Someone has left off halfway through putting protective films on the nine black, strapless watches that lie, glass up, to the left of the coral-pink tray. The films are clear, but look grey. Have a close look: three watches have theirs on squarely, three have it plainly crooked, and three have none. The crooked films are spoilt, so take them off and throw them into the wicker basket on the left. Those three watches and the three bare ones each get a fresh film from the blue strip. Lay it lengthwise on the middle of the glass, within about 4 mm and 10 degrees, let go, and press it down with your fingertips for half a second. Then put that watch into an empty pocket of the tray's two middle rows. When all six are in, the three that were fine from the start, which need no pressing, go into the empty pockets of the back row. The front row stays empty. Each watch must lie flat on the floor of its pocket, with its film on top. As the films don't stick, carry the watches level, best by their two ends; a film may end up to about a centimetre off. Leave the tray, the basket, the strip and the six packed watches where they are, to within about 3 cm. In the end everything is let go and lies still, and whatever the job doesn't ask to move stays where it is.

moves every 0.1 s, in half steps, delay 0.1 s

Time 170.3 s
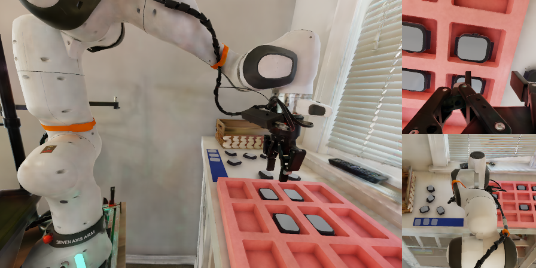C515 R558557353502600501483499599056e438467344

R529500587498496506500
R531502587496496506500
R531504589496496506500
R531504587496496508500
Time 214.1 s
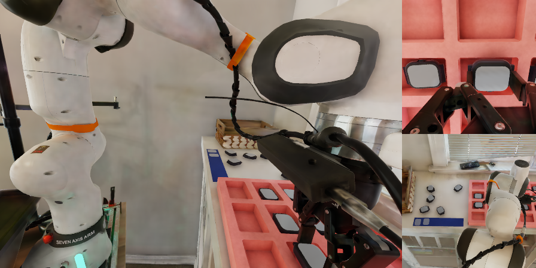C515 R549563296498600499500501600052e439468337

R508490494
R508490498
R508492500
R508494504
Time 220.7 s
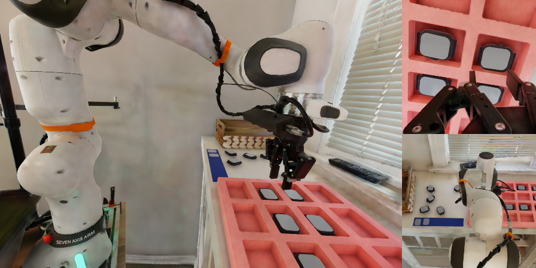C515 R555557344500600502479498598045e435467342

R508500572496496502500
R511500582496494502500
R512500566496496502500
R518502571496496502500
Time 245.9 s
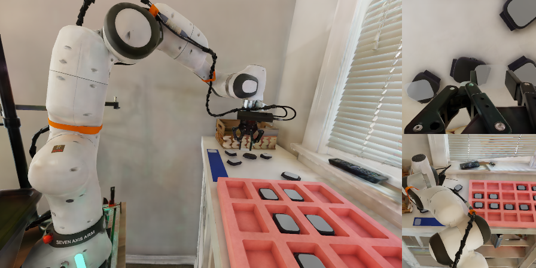C515 R556564423501600502402501521042e452474362

R528498503494518504490
R520502503494520504490
R516504501494520504490
R512504498494518504490
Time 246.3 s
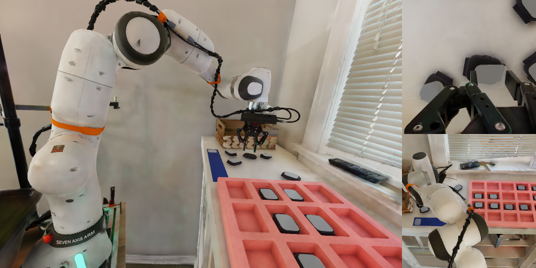C515 R561566423501600502404500528042e456477364

R508504498494520504490
R504504500494524502490
R502502500496522502490
R500500500496520502490
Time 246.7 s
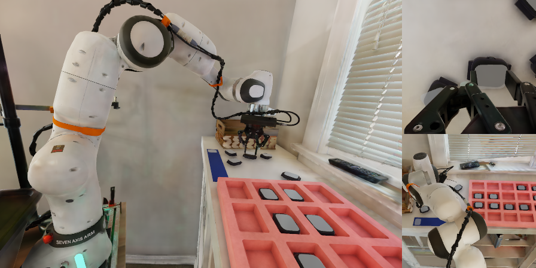C515 R562568423500600502407499536042e458478365

R500500502496518500490
R500496502496514500490
R500494504496510500490
R500494504496508500490
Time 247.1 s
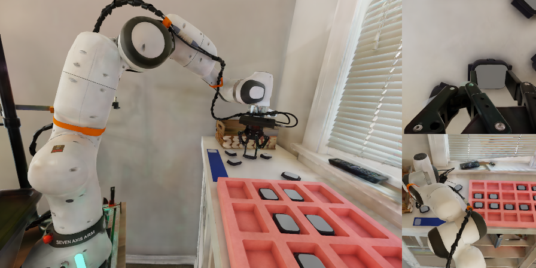C515 R562569423499600502409499541042e458478365

R500492504496506500490
R500492504496506500490
R500492502
R500494502
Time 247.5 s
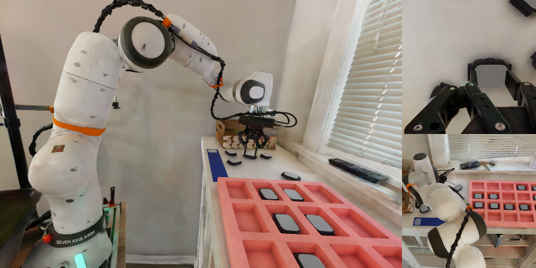C515 R562569423500600501410499543042e458478365

R498496498
R500498496
R500500494
R500500494
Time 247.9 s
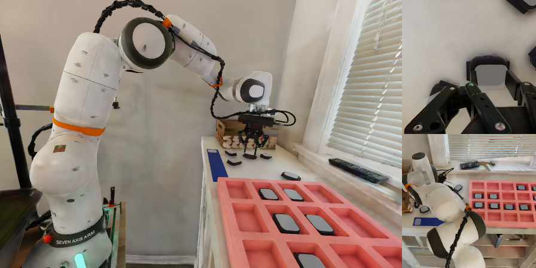C515 R562568423499600500410499544042e458478366

hold
hold
hold
hold
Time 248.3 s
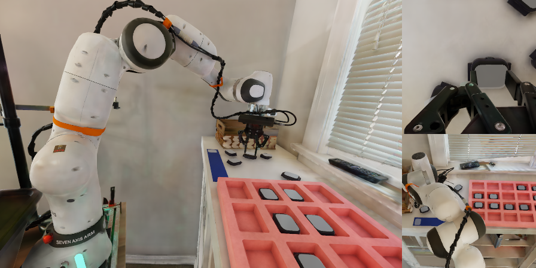C515 R562568423499600500410500544042e458479366

R500502500
R500502498
R500504498
R500506498
R500508498
R500510498
R500510498
R502510498
R502508498
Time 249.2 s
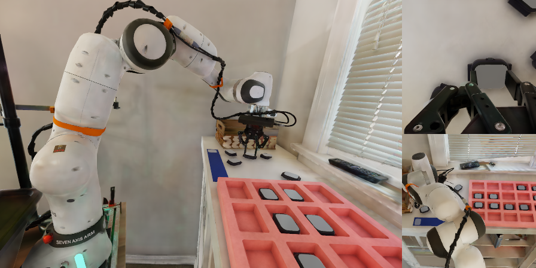C515 R562569423499600499410499544042e459479366

R502506498
R502504498
hold
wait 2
R502502500502500498517
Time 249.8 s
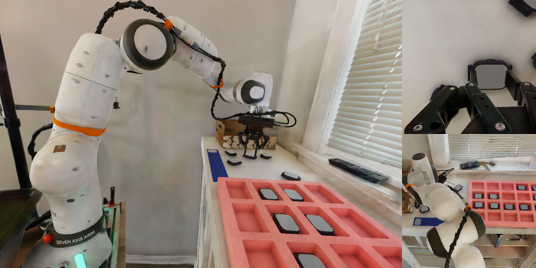C515 R562570423499600499410499544042e459479366

R500502500502500498517
R500502500500500498517
R498502498500500500511
hold
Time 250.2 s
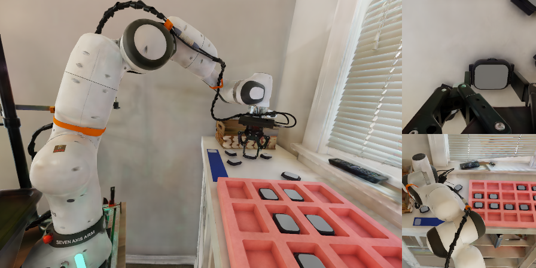C515 R563570423500600500410500544058e459479366

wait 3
R498496500
R498496500
hold
R498496500
R498490500
R498484500
R498480500
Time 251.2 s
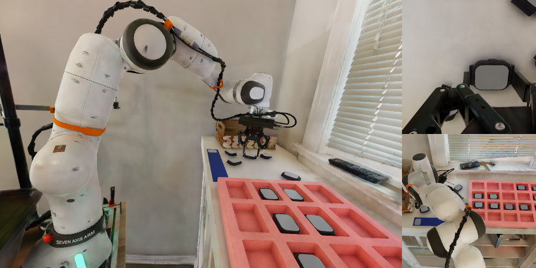C515 R563570423500600500410500544059e458479366

R496476500
R496480500
R494484498
R494490500498500504460
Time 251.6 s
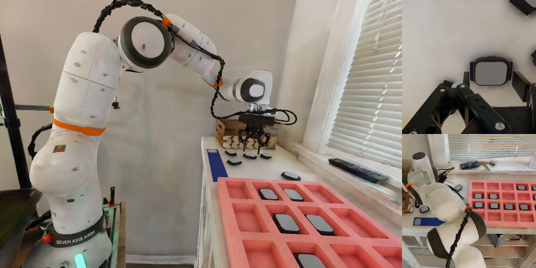C515 R563567423501600500410501544059e458478365

R496492500498500504460
R496498500498500504460
R496500500498500504460
R496504500498500504463
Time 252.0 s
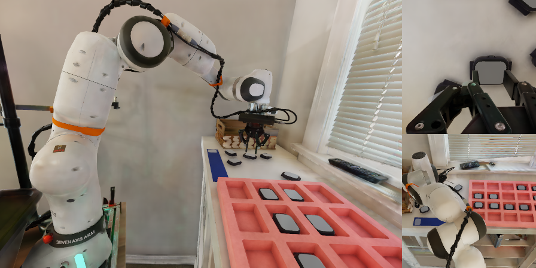C515 R563567423501600500410501544028e457478365

R496510500498500504472
R496516500498500504481
R496522500498500504490
R498524502
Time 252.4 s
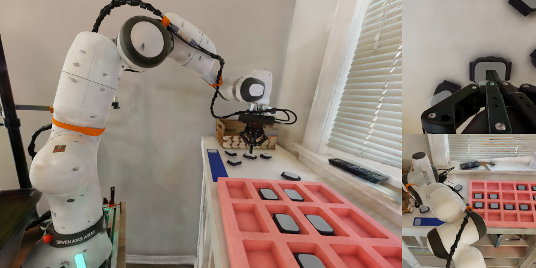C515 R562567423501600500410501544000e457478365

R500524502
R504520504
R506518504
R506516506
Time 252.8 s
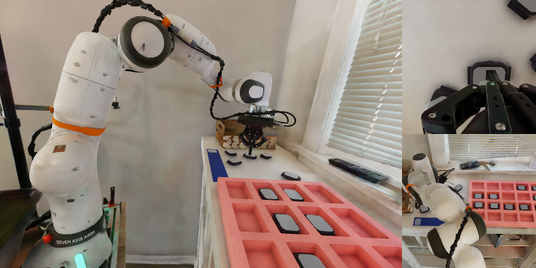C515 R561569422500600500410500544000e458478365

R506516506
R506516506
R506516506
R506516506
R506514506
R506514506
R506514506
R506514506
R506514506
R506514506
R506514506
R506514506
R506514506
R504496504
R502478502
R502478502
R502480502
R502482502500500500540
R502484502500500500540
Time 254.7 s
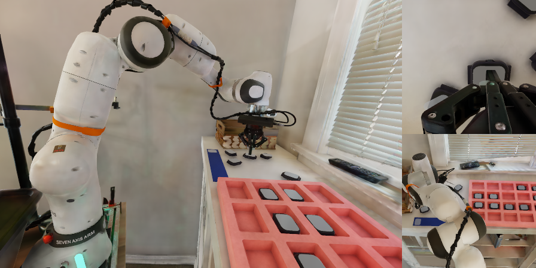C515 R562569422500600500410500544003e458478365

R502486502500500500540
R502488502500500500540
R502490500500500500540
R504494500500500500538
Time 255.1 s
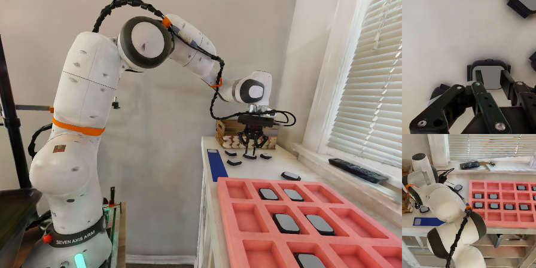C515 R562569423500600500410500544034e458478365

R504498500500500500530
R504504500500500500521
R502508502500500500512
R502510500
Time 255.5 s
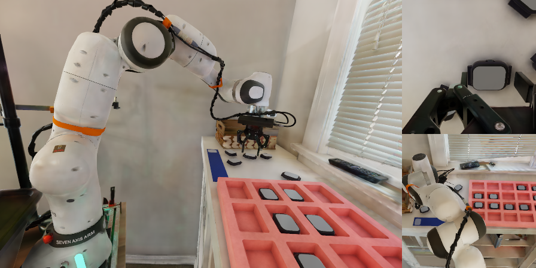C515 R562570423500600500410500544068e458478365

R500508500
R500504500
R500500500
hold
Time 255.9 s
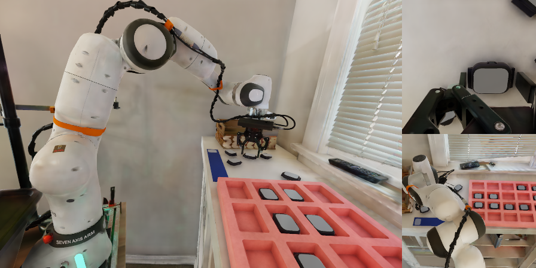C515 R562572423500600500410500544067e459479366

R500494498
R500492498
R500492498
R500492500
R500492500
R500492500
R500492500
R500494500
R498494500
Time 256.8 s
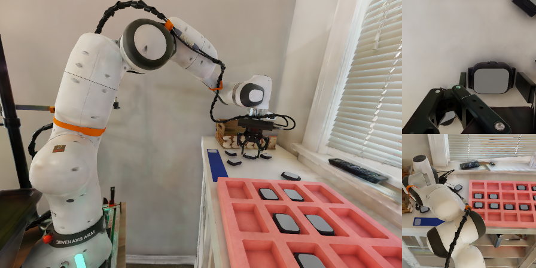C515 R562572423500600500410500544067e459479366

hold
hold
hold
hold
